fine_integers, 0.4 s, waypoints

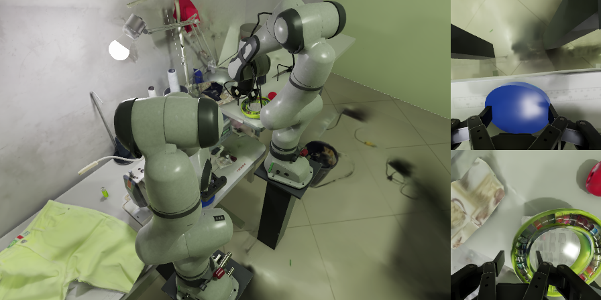R 314 -482 111, 0 0 -100, -91 -42 0, 55. L 181 36 12, -1 0 -100, 15 99 -1, 86. Camera -279 510 1064, 39 -53 -75, -81 -58 0
31438,-48172,11097,-26455,16938,-48,5525,18098,3625,1194,-2418,-31214,92,8600

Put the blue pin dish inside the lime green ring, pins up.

30143,-47143,19086,-23312,14049,857,5466,16680,-1958,10996,2637,-28199,1789,4633
